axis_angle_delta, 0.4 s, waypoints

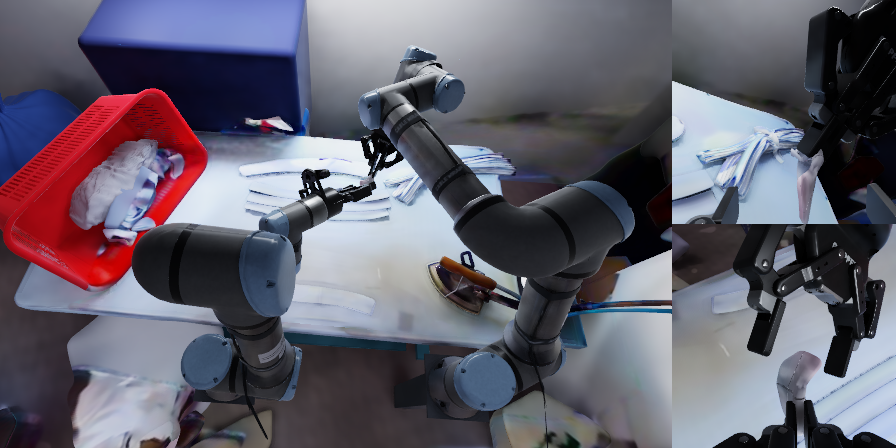R 511 -49 257, -48 25 -84, 48 88 -1, 8. L 475 -26 240, 65 -69 -31, -33 -62 71, 87. Camera -90 32 1072, 47 1 -88, 6 -100 2

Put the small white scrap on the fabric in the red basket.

right position: 0.0 0.4 0.1; rotation: 0.33 -0.11 0.94 0.7; gripper: 0.0
left position: -0.1 0.0 0.0; rotation: 0.17 -0.84 0.51 0.2
